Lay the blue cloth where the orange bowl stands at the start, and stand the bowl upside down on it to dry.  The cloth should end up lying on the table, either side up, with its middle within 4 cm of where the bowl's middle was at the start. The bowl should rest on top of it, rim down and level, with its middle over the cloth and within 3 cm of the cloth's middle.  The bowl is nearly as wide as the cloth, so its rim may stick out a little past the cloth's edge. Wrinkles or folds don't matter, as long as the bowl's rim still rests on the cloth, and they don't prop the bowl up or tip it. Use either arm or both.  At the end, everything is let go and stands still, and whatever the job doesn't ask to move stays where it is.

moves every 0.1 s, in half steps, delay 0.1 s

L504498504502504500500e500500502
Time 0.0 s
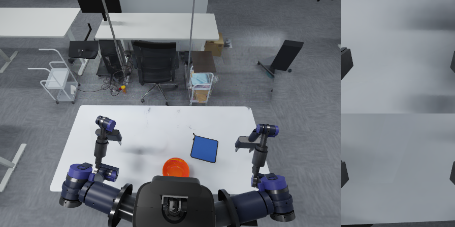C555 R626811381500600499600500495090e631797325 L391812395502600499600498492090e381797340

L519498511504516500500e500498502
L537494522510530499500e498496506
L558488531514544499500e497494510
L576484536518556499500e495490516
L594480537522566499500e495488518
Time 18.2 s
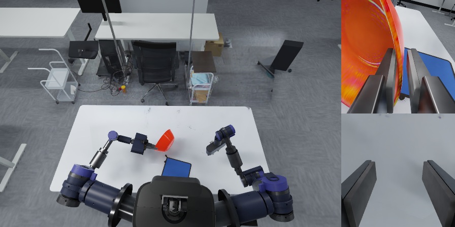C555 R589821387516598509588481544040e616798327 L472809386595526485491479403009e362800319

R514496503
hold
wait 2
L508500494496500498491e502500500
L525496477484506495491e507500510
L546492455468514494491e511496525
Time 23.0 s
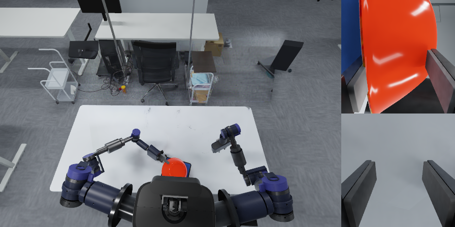C555 R591821387518598509588480543040e620798328 L491828363581517444514402489046e366782355

L490516507506500508505
L486522509509500512505
L490518507504500508500
L492514506507500510506
L490520509511500513506
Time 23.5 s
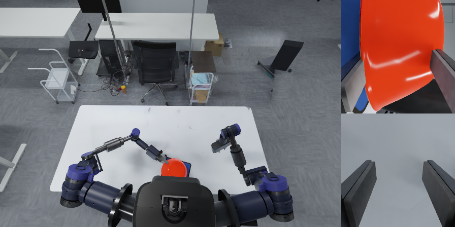C555 R591821387518598509588480543040e620798328 L489832364579526445521404484053e364780357

L492512504506500508500
L492512504507500510500
L490516507509500514500
L492514506509500510500
L492508506513500515504
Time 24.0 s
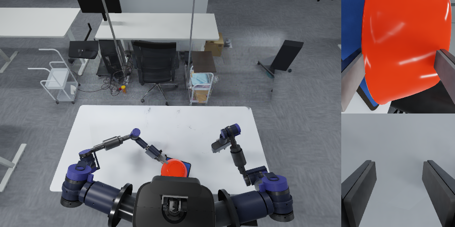C555 R591821387518598509588480543040e620798328 L488835366576538447530407477059e361776360

L492504504515500523500
L492502506517502523500
L492504506517502523500
L492500506519500523500
L494496506519500525500
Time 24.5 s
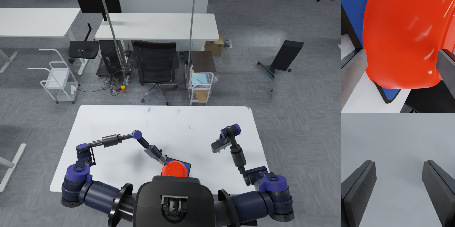C555 R591821387518598509588480543040e620798328 L486837366566560454549420466063e358769365

L490488509513502513500
L489478511
L487478511
L487478511
L492488506
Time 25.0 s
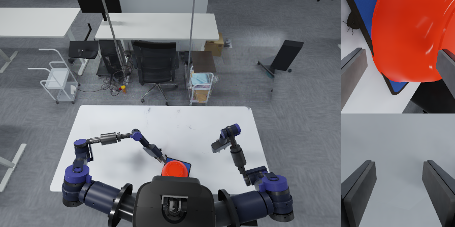C555 R591821387518598509588480543040e620798328 L482834368560569459556428459063e356762369

L498498502
hold
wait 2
L469460526e478478503
L415382565e434436506
L408366567e428428502
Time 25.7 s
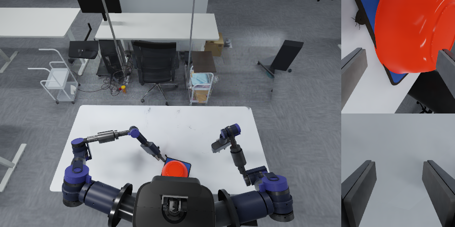C555 R591821387518598509588480543040e620798328 L473821375559569458556427460063e352758370

L454434533e466464500
L490490505
hold
hold
hold
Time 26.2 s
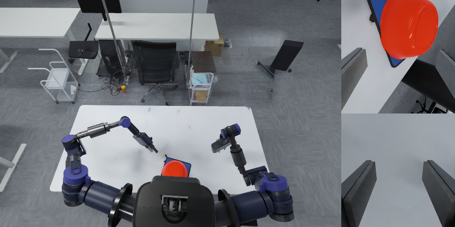C555 R591821387518598509588480543040e620798328 L467812380560569460556428460063e344751370

hold
hold
hold
hold
hold
